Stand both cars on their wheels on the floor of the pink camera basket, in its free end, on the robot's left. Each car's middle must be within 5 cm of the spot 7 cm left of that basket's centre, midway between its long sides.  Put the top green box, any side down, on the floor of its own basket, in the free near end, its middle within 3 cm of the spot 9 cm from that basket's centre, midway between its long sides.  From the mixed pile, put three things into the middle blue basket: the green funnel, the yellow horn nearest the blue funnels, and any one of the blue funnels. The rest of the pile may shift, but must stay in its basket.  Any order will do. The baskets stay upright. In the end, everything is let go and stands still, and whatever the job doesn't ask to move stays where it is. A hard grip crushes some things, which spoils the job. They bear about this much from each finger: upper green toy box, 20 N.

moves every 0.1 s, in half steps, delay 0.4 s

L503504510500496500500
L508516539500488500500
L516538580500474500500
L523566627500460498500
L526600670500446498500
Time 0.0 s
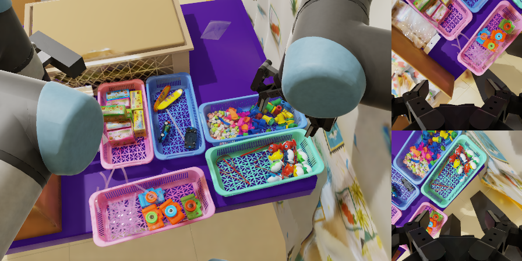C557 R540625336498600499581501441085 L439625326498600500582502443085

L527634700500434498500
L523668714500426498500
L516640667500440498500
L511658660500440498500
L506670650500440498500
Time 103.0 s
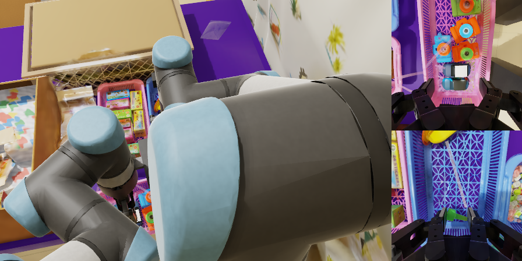C557 R489689368500600500598500520031 L463677317500600500529500404068

R502496498
R502494500
R500492500
R500492500
R500494502
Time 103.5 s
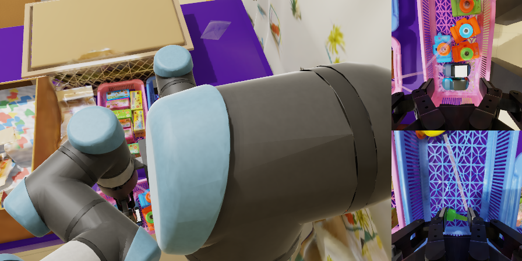C557 R489694367500600500598500520031 L463677317500600500529500404068

R500494502
R500496504
R500498504
hold
hold
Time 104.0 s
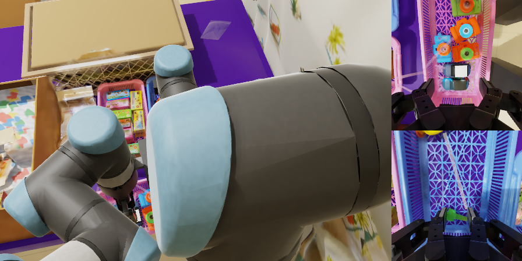C557 R489693367500600499598500520031 L463677317500600500529500404068

hold
R500502500502500500514
R500502500500500500512
R500502500500500500512
R500502498500500500512
R500502498500500500512
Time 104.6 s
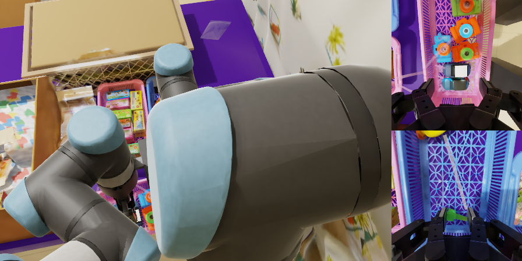C557 R489693367500600500598500520031 L463677317500600500529500404068

hold
hold
hold
hold
hold
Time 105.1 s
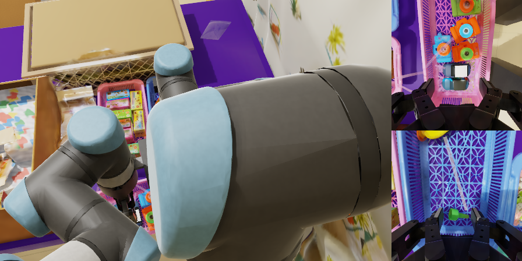C557 R489693368500600500598500520043 L463677317500600500529500404068

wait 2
R500470500
R500440500
R500412500
R500390502
R500408502500476500500
R500432502500454500500
R500458502502432500500
R500476504502416500500
R498484504502432500500
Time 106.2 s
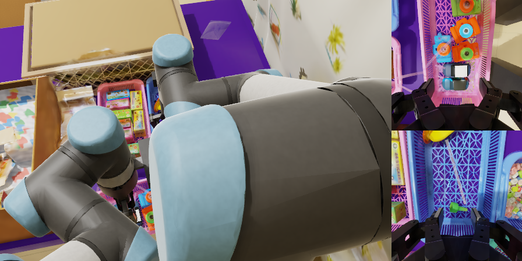C557 R489685367500600500598500520043 L463677317500600500529500404068

R498490504502452500500
R498490504502472500500
R500492504502486500500
R500492504502492500500
R500492504
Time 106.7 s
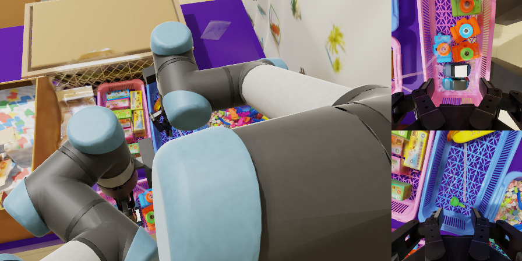C557 R489679367500600499587500549043 L463677317500600500529500404068

R500492504
R500494502
R500496502
hold
hold
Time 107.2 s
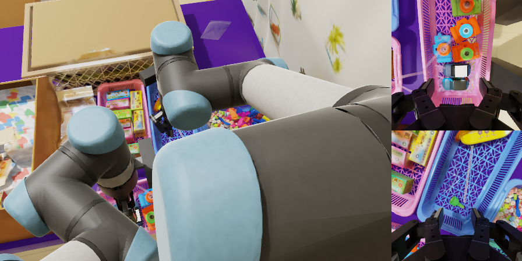C557 R489679367500600500582500557043 L463677317500600500529500404068

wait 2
R504504500
R521506510502494496500
R546510521507486493500
R577516534511476487500
R608522546514468481500
R635524551517460476500
R659524553517456470500
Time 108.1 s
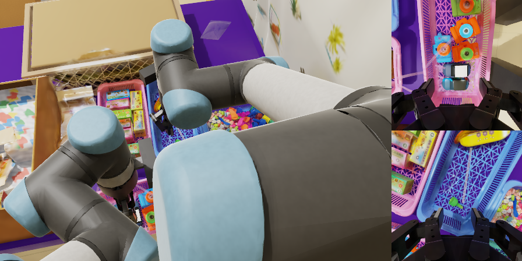C557 R490678368500600501581499558043 L463677317500600500529500404068

R678524549516452465500
R689520542514450461500
R692516533510452459500
R687512522507454456500
R676508511502458458500
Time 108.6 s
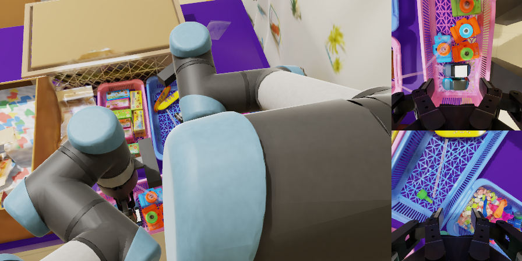C557 R506680375509599510570486570043 L463677317500600500529500404068

R657504503500464462500
R631504496497470468500
R597504494497480475500
R563504493498486484500
R537506494497492490500
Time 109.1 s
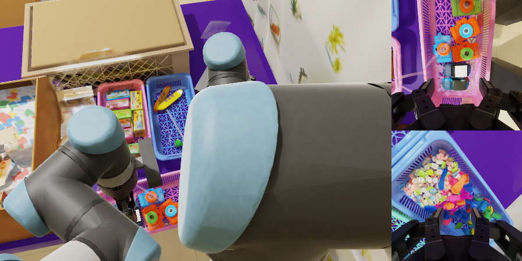C557 R533681381526594520546469583043 L463677317500600500529500404068

R519506494499496494500
R511506495
R505506494
R504506496
R502506496
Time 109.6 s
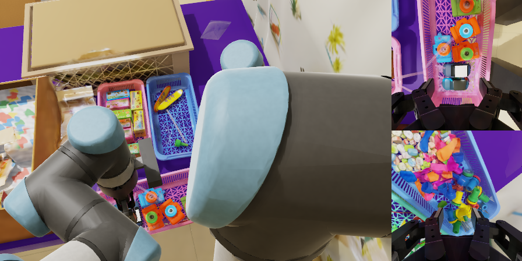C557 R547681381535591523533465588043 L463677317500600500529500404068

R502506498
R500504498
hold
hold
hold
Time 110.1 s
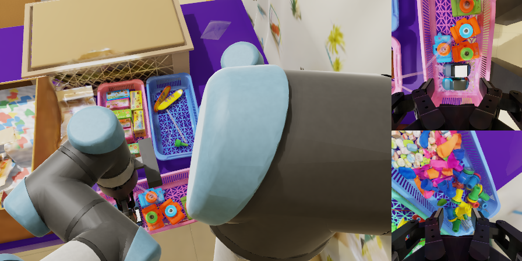C557 R548681380536590523532465588043 L463677317500600500529500404068

hold
R502506504500500500480
R501514506500498500480
R503520508500496500480
R505524511
R505526511500496500487
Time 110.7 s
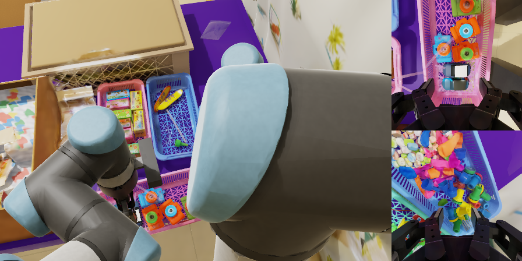C557 R548682380536590523532465588043 L463677317500600500529500404068

R505526511
R505526509500496502500
R503520506
R506518505
R506516505
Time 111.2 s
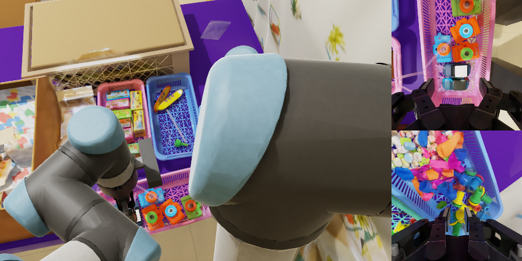C557 R549685381536590523530465589023 L463677317500600500529500404068

R506516505
R506516505
R506516505
R504514504
R504512504
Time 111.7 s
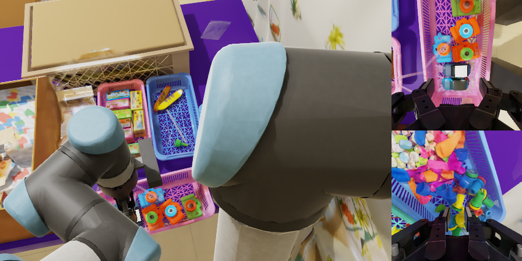C557 R549688382535591524529465589023 L463677317500600500529500404068

R504512502
R504510502
R504510502
R504508502
R502508502
